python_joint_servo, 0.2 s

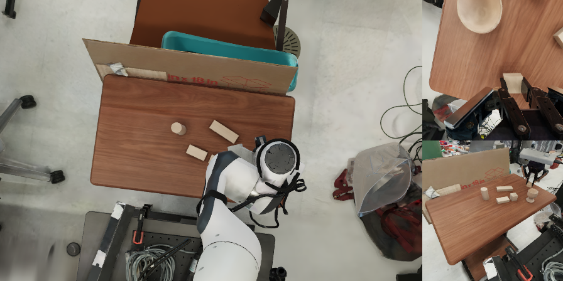R joints -12 31 -6 -115 4 146 45, 574 -189 38, 0 0 -100, 91 41 0, 28. Camera 546 -41 1333, 4 1 -100, 17 -99 0
arm.servo_j([-0.218, 0.544, -0.099, -2.008, 0.077, 2.555, 0.787])
arm.gripper.move(0.028)

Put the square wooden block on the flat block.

arm.servo_j([-0.053, 0.410, -0.140, -2.119, 0.085, 2.531, 1.171])
arm.gripper.move(0.000)
